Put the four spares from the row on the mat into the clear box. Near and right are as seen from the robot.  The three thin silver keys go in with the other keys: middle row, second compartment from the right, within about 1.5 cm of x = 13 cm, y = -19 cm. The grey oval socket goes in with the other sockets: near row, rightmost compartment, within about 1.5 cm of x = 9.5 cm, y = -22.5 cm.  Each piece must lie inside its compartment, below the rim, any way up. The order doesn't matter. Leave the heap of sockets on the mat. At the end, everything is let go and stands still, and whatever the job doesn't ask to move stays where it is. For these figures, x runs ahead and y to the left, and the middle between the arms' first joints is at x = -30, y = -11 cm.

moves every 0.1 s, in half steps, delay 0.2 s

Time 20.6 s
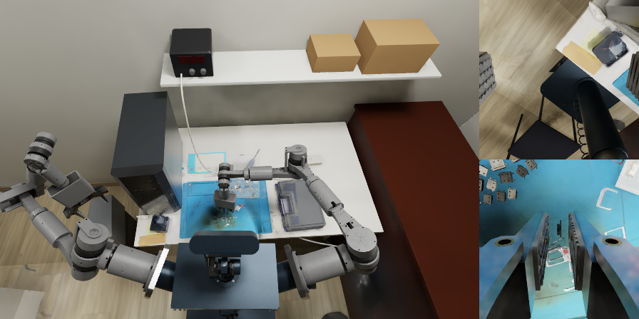C559 R488811361500600501598501482014e559715371 L369733334503600496573501569082e323706341

R500512500e501508499
hold
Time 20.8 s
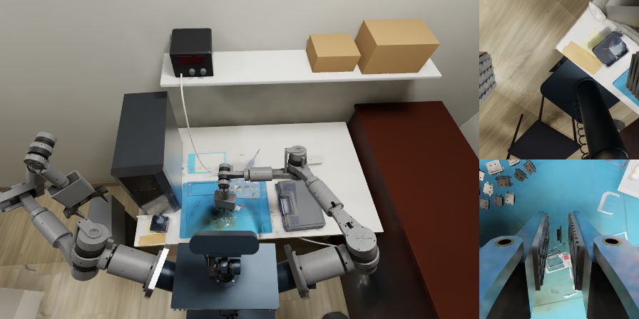C559 R489814361500600501598500482014e559716370 L369733334503600496573501569082e323706341

hold
hold
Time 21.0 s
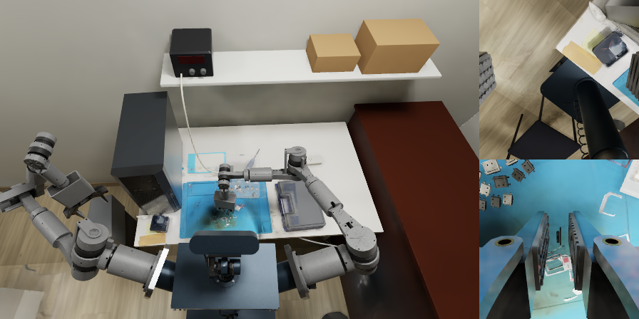C559 R488814361500600500598500482014e559717370 L369733334503600496573501569082e323706341

hold
R500500500500500500495
R500500500500500500495
R500502500500500500495
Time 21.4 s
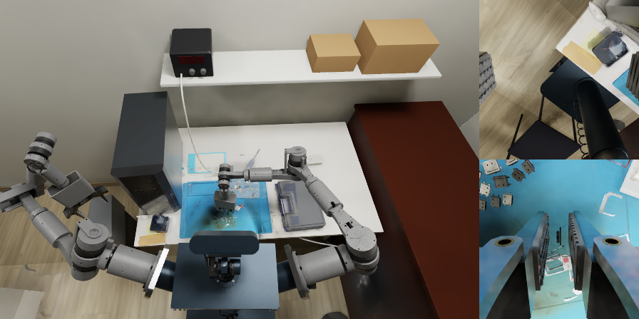C559 R488814361500600500598500482012e559717370 L369733334503600496573501569082e323706341

R500502497500500500495
R501500499500500500495
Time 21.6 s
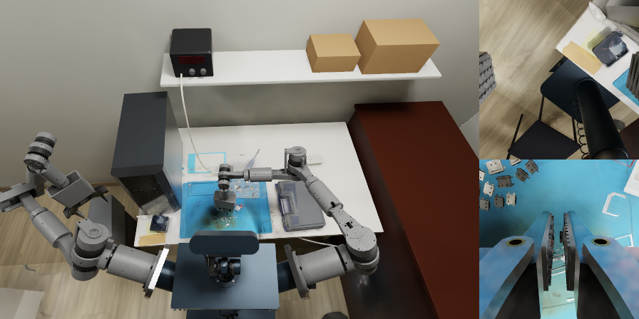C559 R488814361499600501598501482006e559717370 L369733334503600496573501569082e323706341

hold
hold
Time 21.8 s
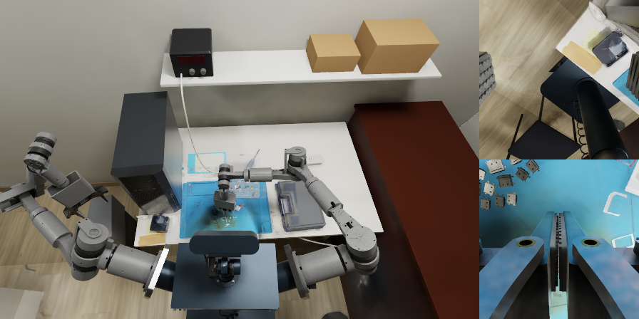C559 R488814361499600501598501482000e559717370 L369733334503600496573501569082e323706341

hold
R500500500500500500508
hold
R500486500
R500472500
R504456507500484500500
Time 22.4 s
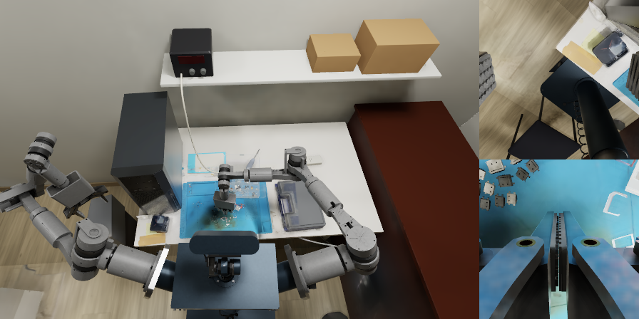C559 R489814361500600501598500482000e559716370 L369733334503600496573501569082e323706341

R510446515500468500500
R522444535500476500500
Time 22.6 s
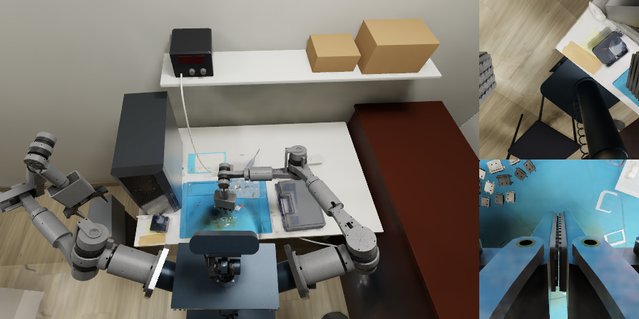C559 R489809361500600500599500488000e560714371 L369733334503600496573501569082e323706341

R533448547500488500500
R521470530
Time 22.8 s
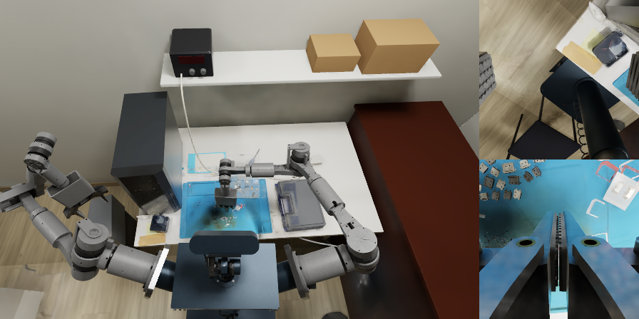C559 R491803363500600499600500498000e563710373 L369733334503600496573501569082e323706341

R505492510
hold
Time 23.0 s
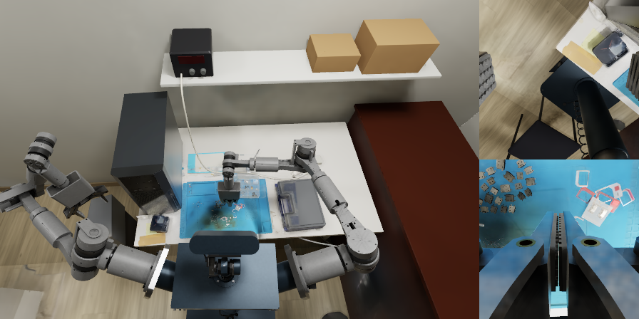C559 R494799368500600501600500500000e565707375 L369733334503600496573501569082e323706341

hold
R510500515e513498504
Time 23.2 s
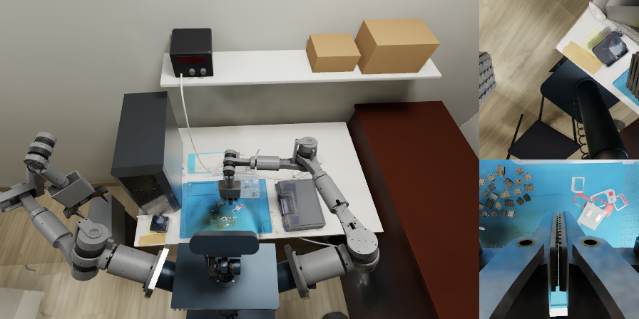C559 R494799368500600500600500500000e566707375 L369733334503600496573501569082e323706341

R537504554e537488513
R567506596e563478521
R587502617e576474519
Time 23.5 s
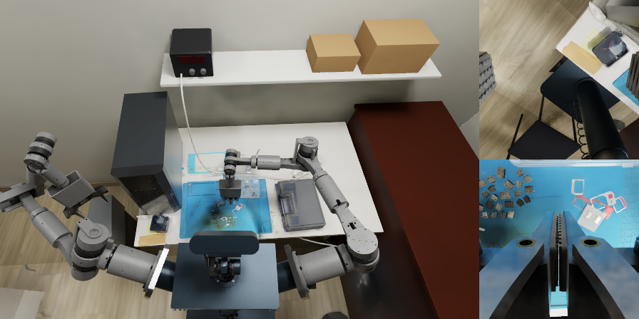C559 R497799373499600500600501501000e569706376 L369733334503600496573501569082e323706341

R585498608e571474515
R559498572e547482508
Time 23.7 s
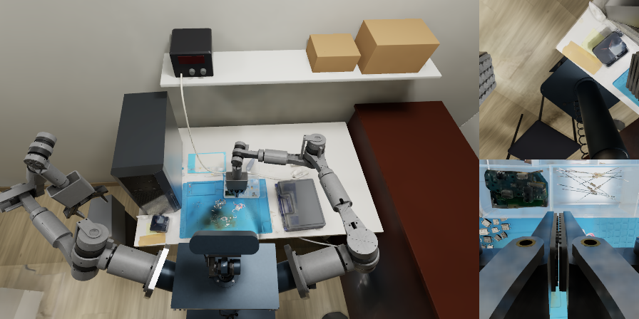C559 R506800385500600500600500501000e577703378 L369733334503600496573501569082e323706341

R525498529e520492502
R504498504
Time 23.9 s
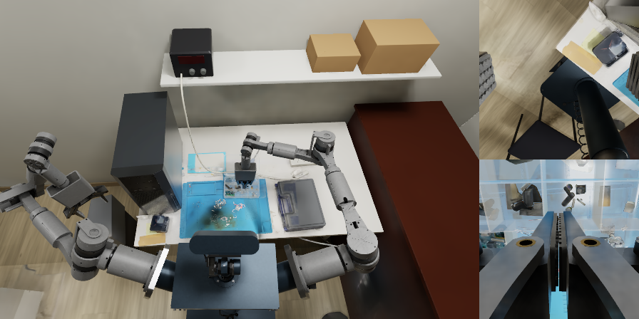C559 R514800394501600500600499500000e582702379 L369733334503600496573501569082e323706341

hold
hold
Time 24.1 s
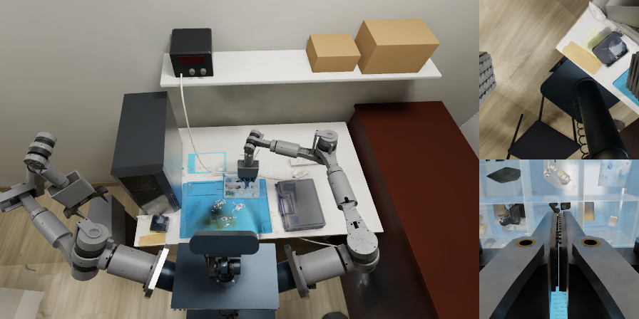C559 R514800394500600500600500500000e583701379 L369733334503600496573501569082e323706341

hold
R500518500e501512499
R500552500e497536494
R500558497e497540494
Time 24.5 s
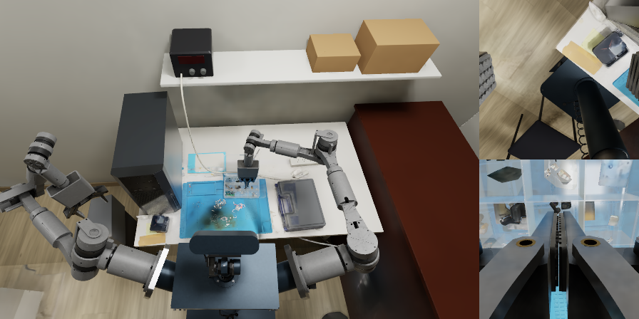C559 R513801395500600500600500500000e583703379 L369733334503600496573501569082e323706341

R501528496e500520497
R500506497
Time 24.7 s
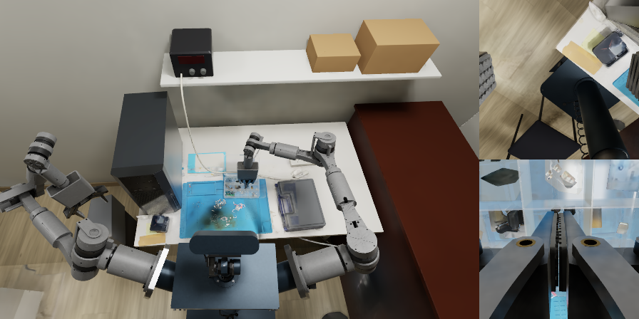C559 R514808394500600500600500500000e582706378 L369733334503600496573501569082e323706341

hold
hold
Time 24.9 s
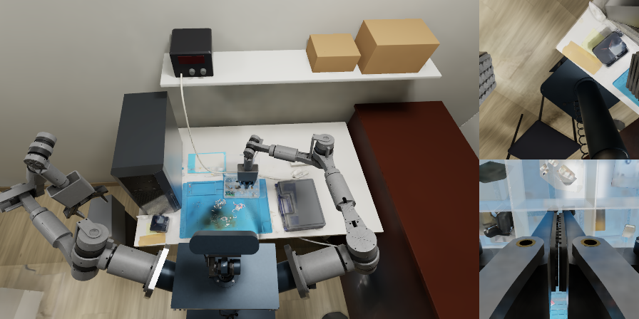C559 R514808394500600500600500500000e582707378 L369733334503600496573501569082e323706341

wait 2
R501500501500500500514
R500500500500500500514
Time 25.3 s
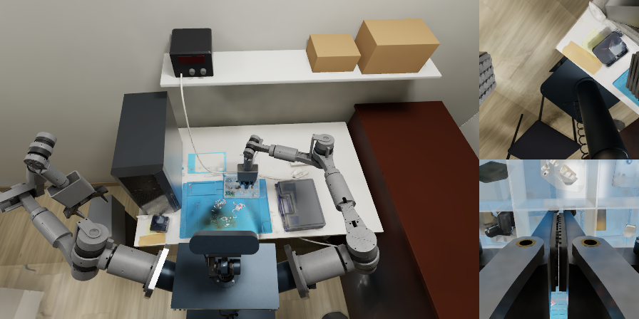C559 R514808394500600500600500500000e582707378 L369733334503600496573501569082e323706341

R500496500500500500510
R500492500
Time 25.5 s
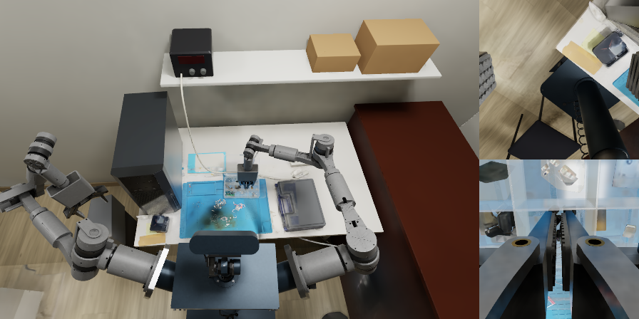C559 R514808394500600500600500500011e582707378 L369733334503600496573501569082e323706341

R500470500
R500448500
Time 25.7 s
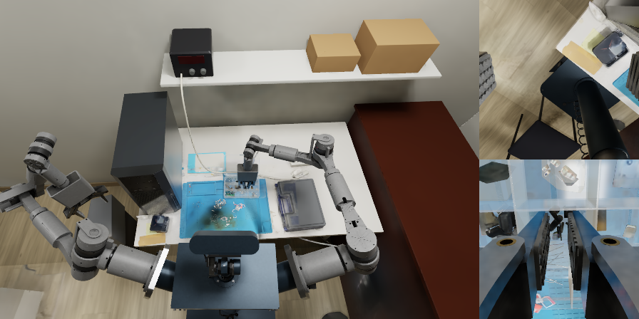C559 R513808394500600500600500500013e582706378 L369733334503600496573501569082e323706341

R474444484501484501500
R451446468501468501500
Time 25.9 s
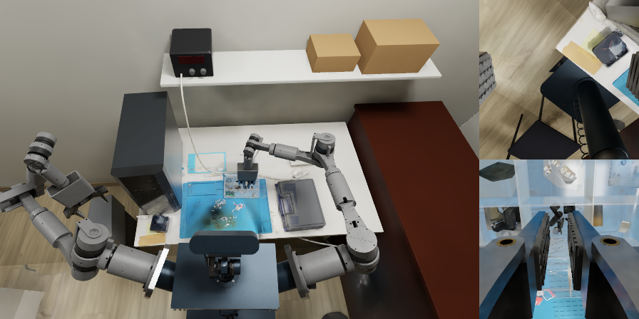C559 R514802394500600500600500500013e582704379 L369733334503600496573501569082e323706341

R441446461499464501500
R441446461500464500500
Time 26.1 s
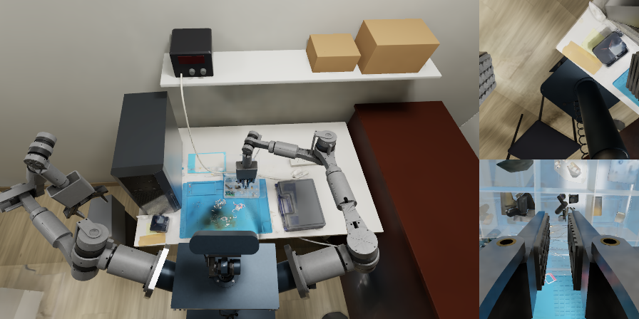C559 R509797391500600500599500512013e579700379 L369733334503600496573501569082e323706341

R439446459501464501500
R439446459500464503500
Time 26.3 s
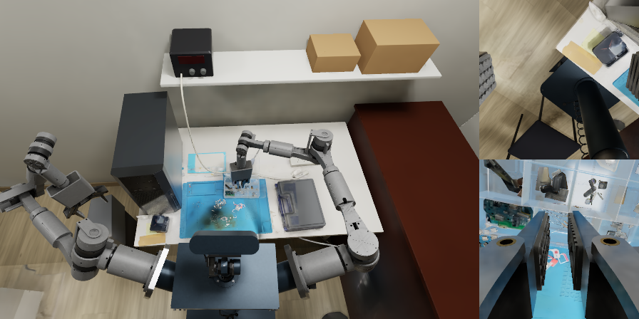C559 R503791386500600500597500526013e574697378 L369733334503600496573501569082e323706341

R467470477501480501500
R491494495
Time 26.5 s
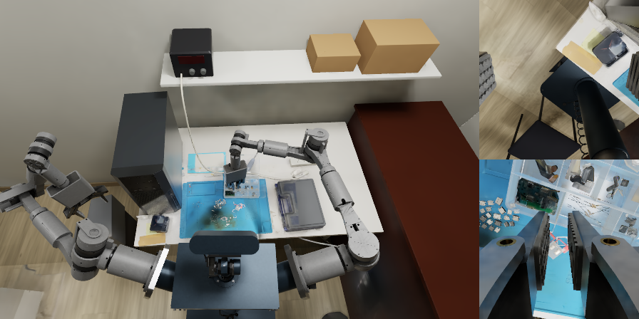C559 R496785382499600500592501539013e569695377 L369733334503600496573501569082e323706341

hold
hold
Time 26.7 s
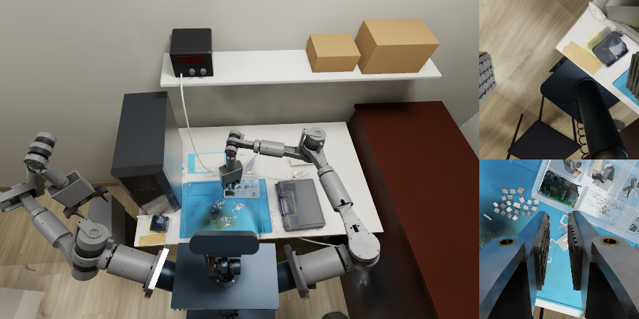C559 R494784381498600500591501541013e568694377 L369733334503600496573501569082e323706341

hold
R484516493500494500500e483510495
